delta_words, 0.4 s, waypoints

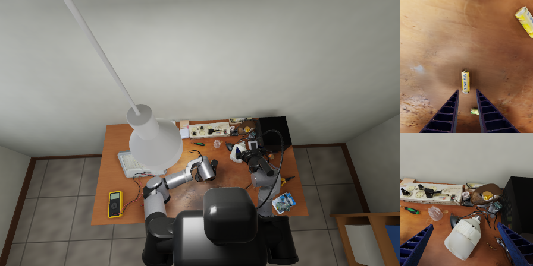R 250 1100 392, -16 56 81, 98 1 19, 103. L 12 1297 237, 0 100 3, 97 -1 26, 30. Camera 1336, -2 92 40, 100 2 0

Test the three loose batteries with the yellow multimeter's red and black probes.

L left 5 down 22 away 3 tipnear 1
